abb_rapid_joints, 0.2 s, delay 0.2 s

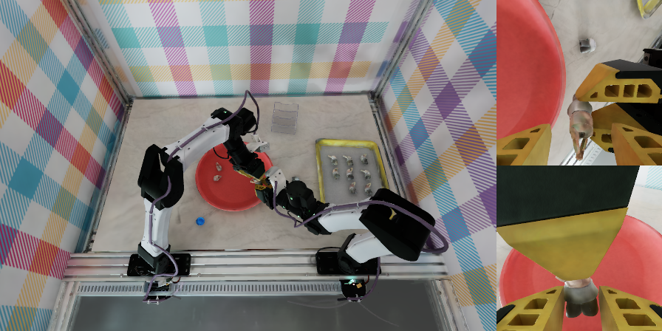R joints 50 81 16 47 2 6, 241 -30 117, 64 70 -32, 72 -69 -8, 23. L joints -37 118 103 -75 34 3, 259 -9 143, -35 -44 -83, -54 -63 56, 43. Camera -168 -3 946, 50 2 -86, -1 -100 -2
T_ROB_R: MoveAbsJ [49.9,81.2,16.1,46.7,2.2,6.0], vmax, fine, tool0;
T_ROB_R: g_MoveTo 22.9;
T_ROB_L: MoveAbsJ [-37.4,117.9,102.9,-75.0,34.1,2.8], vmax, fine, tool0;
T_ROB_L: g_MoveTo 43.3;

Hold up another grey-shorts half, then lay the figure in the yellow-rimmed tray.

T_ROB_R: MoveAbsJ [27.8,59.9,17.4,2.5,-10.0,8.7], vmax, fine, tool0;
T_ROB_R: g_MoveTo 0.0;
T_ROB_L: MoveAbsJ [-30.6,118.5,104.5,-76.8,19.5,-21.6], vmax, fine, tool0;
T_ROB_L: g_MoveTo 42.6;
